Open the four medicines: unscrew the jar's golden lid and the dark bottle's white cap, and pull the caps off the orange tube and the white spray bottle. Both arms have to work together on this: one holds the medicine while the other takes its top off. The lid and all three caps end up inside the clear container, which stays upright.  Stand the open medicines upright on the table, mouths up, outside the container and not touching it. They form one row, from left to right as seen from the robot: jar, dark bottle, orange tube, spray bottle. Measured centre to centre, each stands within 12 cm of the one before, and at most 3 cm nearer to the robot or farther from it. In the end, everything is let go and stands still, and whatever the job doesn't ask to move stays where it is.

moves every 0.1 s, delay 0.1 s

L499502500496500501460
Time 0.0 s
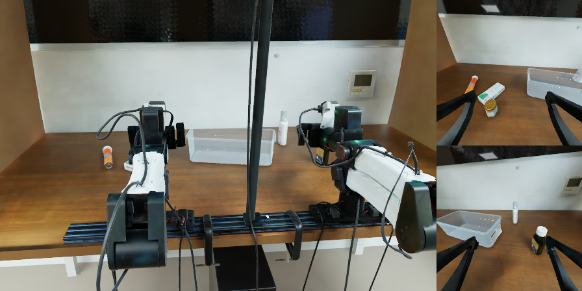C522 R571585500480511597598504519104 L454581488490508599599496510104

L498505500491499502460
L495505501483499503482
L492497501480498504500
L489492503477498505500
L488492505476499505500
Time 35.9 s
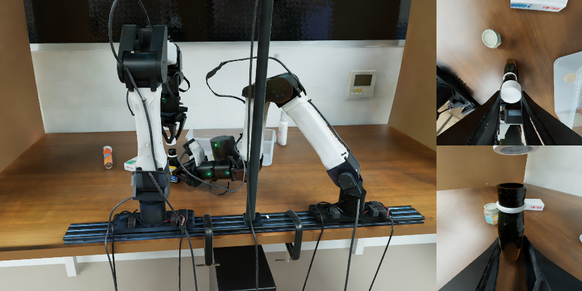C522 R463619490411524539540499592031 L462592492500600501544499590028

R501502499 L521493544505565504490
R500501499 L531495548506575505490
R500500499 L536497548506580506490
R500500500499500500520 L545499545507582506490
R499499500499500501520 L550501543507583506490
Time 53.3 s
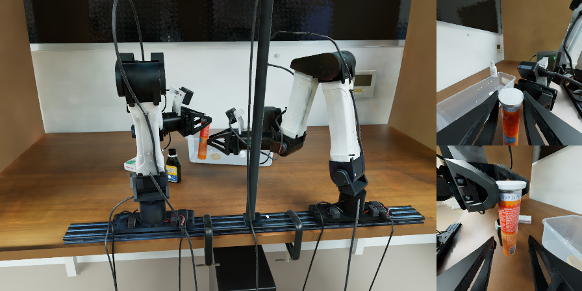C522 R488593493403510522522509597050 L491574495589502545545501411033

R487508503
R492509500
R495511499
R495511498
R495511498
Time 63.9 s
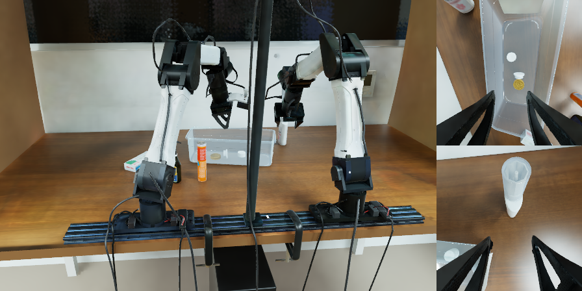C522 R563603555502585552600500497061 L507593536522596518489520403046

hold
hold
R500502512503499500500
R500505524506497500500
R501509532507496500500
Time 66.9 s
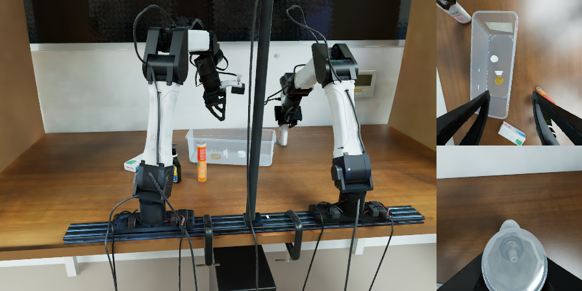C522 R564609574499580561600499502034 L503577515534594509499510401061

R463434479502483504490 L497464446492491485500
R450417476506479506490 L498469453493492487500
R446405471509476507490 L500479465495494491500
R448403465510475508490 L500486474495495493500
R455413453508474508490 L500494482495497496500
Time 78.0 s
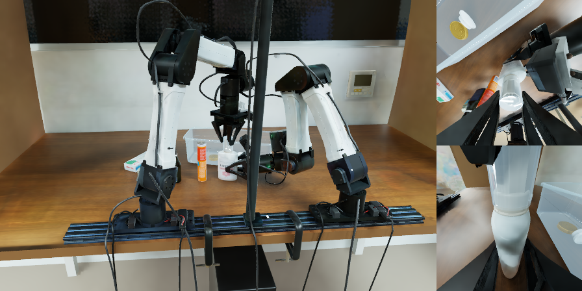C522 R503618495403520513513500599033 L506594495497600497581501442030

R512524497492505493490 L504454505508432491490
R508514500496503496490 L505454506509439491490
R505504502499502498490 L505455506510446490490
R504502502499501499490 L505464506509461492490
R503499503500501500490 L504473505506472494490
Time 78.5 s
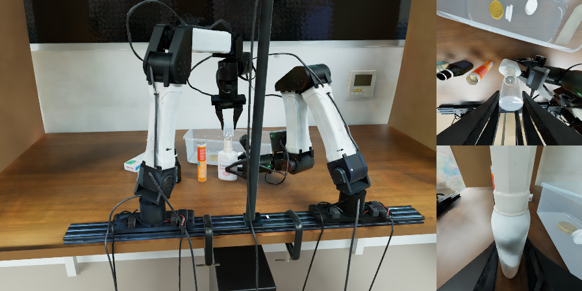C522 R503618495403520513513500599033 L506582495503600503600497509030

R503500503 L504480504505483496490
R503501503 L504483504504490496490
R503501503 L503484504504494497490
R503501503 L503484504504496497490
R503501503 L503484504505497497490
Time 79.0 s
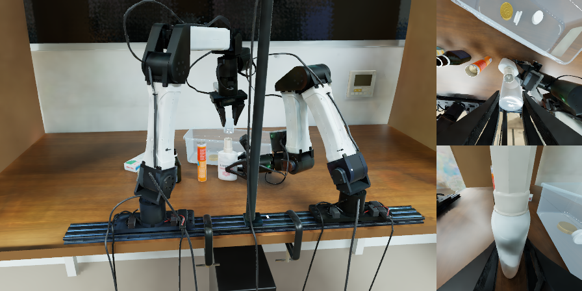C522 R503617495403520513513500599033 L507580495504600505596495526030

R503501503 L503484504505497497490
R503501503 L503487503504498498490
R503501503 L502491502
R503501503 L500496501
R503501503
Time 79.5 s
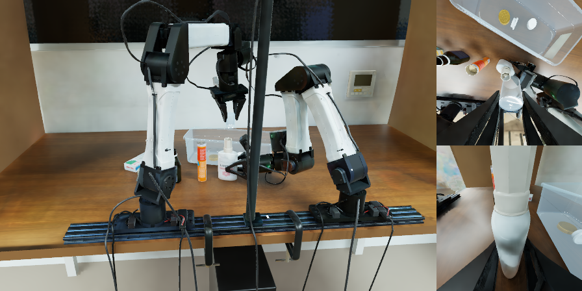C522 R503617495403520513513500599033 L508576496507599509596491528030

R503501503
R503501503
R503501503
R503501503
R503501503
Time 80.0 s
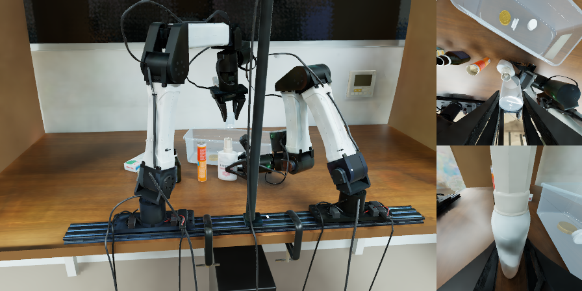C522 R503617495403520513513500599033 L507576496506599509596492528030

R503501503 L501500512500489498490
R503501503 L503499525501477496490
R503501503 L513507544500457493490
R503501503 L520520557496442490490
R501500501 L532534561494436487490
R499500500 L541538560495435485490
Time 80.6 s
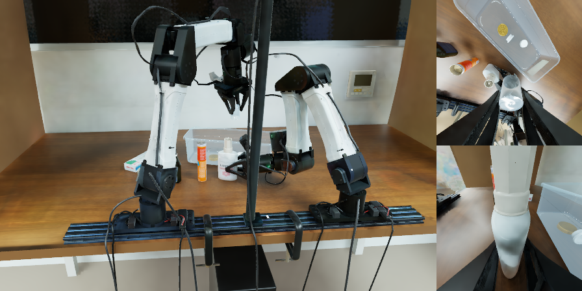C522 R503617495403520513513500599033 L513574510511598517576481562030

R500500501500501499521 L540536553496443484490
R501500502500502499521 L536535548496451485490
R501500502500502499518 L528543538495463490490
R500498500 L524552532493472493490
R513493494500497500500 L514566518489482500490
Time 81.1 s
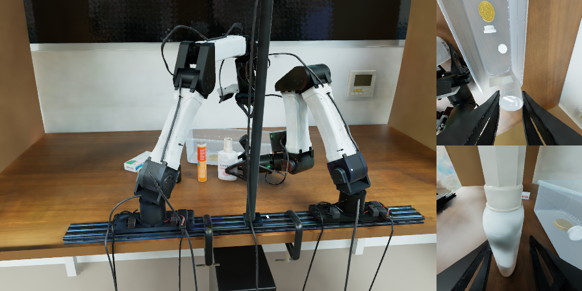C522 R504618496404522516517500599053 L527584531516595525521471593030

R525489488500496500500 L508574509486490505490
R537481487502496502500 L504572504486495507490
R541472490505496503500 L503568501487498507490
R532475492505496503500 L502555500490499506490
R520475492507495504500 L501544499492499505490
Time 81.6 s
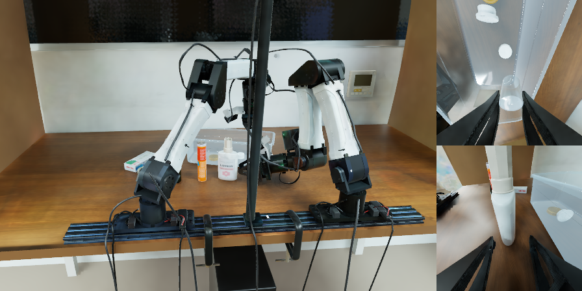C522 R516618494405526517519506598053 L530605536510598515511484598030

R508482492507494504500 L501531498494499503490
R504487492505495503500 L500524498495500502490
R502489494505496503500 L500521497496500502514
R502489495504497503500 L500522497496500502513
R502490496504497502500 L499522496495500502511
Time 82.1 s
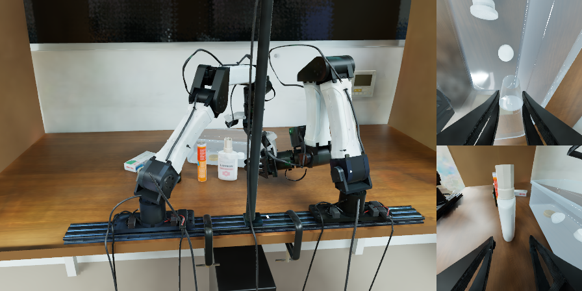C522 R519615494404524516517503598053 L530609536508599513511486598036

R502491495503497502500 L499523496495500503500
R502491496503497502500 L499520497496500502500
R501494498502498501500 L500513497497500501500
R500497499 L500504498
L500502498
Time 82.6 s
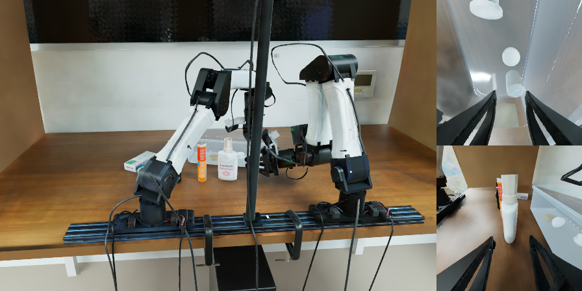C522 R519612493403521514515501599053 L530614535506599509511490599042

L500502499
L500502498
L500502498
L500502498
L500501498
hold
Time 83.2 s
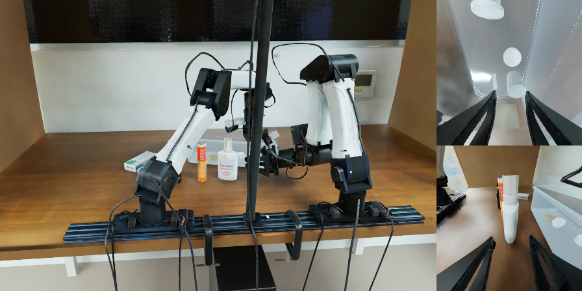C522 R519612492403521514514501599053 L530614535506599509511491599042

hold
L500488500502500499500
L500477501505500497500
L500454500509500494500
L500431500513500492500
L501420502516500490500
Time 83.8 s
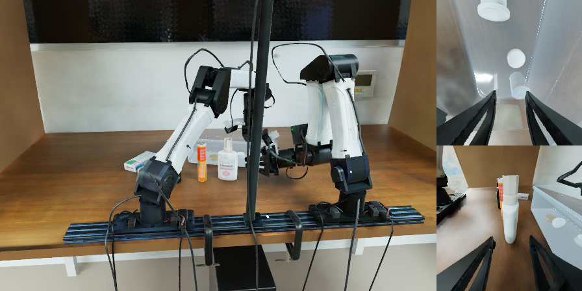C522 R519612492403521514514501599053 L529613533506599509511491599042

L502420504516500489500
L501439502512500492500
L500457501509500495500
L500472501506500496500
L500476501505500497500
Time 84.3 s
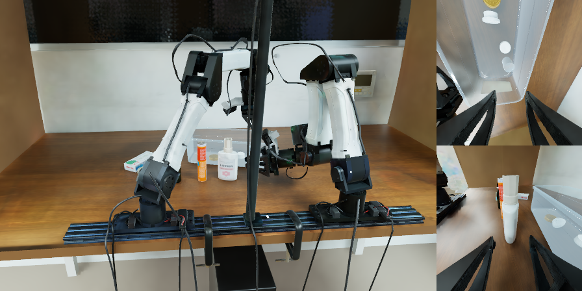C522 R519612493403521514514501599053 L529594534515597521510478597042

L500476501505500497500
L500475502505500497500
L500475502506500497500
L501475502506500497500
L500477502505500497500
L500484502504500498500
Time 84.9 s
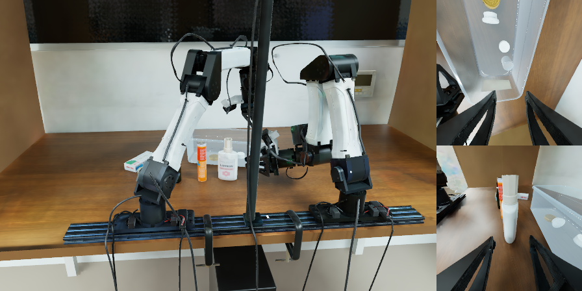C522 R519612493403522514515501599053 L529591534516596523509475596042

L500493502
L500499502
hold
hold
hold
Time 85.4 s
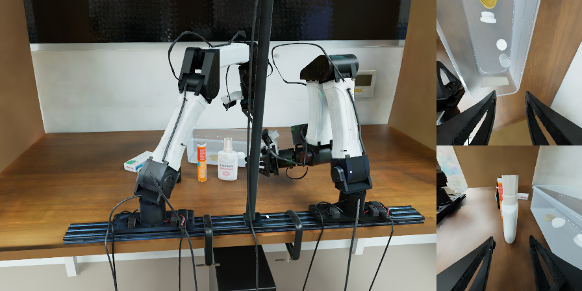C522 R519612493403522514515501599053 L529588534517595525509473596042

hold
hold
hold
hold
hold
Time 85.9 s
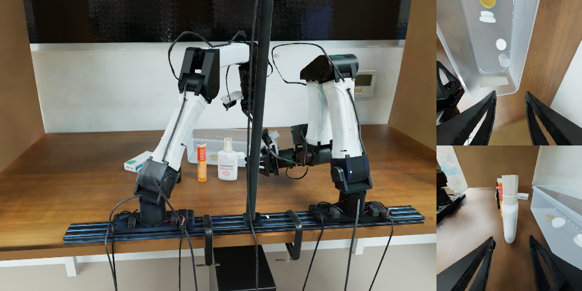C522 R519612493403522514515501599053 L530588534518595526509473596042

hold
hold
hold
hold
hold
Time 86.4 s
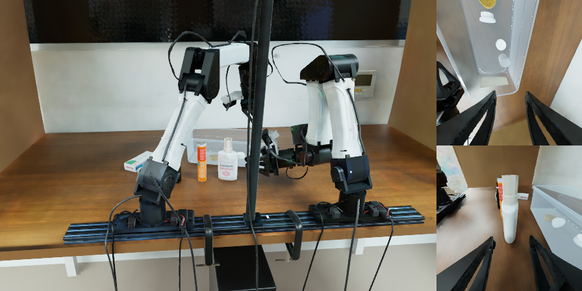C522 R519612493403522514515501599053 L529588534517595526509472596042

hold
hold
hold
hold
hold
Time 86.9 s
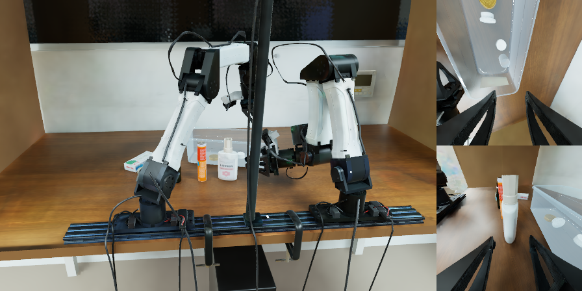C522 R519612493403522514515501599053 L529588534517595526509473596042

done
